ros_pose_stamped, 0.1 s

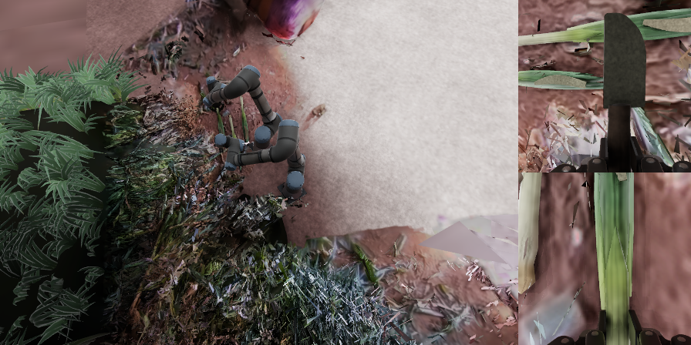R 134 -709 33, 12 33 -94, 94 -33 0, 23. L 294 -337 205, -7 -40 -92, 34 85 -40, 22. Camera 555 643 1993, -20 -33 -92, -85 52 0
right_pose: {position: {x: 0.1343, y: -0.7091, z: 0.0327}, orientation: {x: -0.804, y: -0.567, z: -0.147, w: 0.104}}
right_gripper: {position: 0.0227}
left_pose: {position: {x: 0.2941, y: -0.3372, z: 0.2052}, orientation: {x: 0.174, y: 0.963, z: -0.206, w: 0.003}}
left_gripper: {position: 0.0219}

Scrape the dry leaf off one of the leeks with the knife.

right_gripper: {position: 0.0003}
left_pose: {position: {x: 0.2856, y: -0.4343, z: 0.1476}, orientation: {x: 0.175, y: 0.954, z: -0.243, w: -0.007}}
left_gripper: {position: 0.0000}
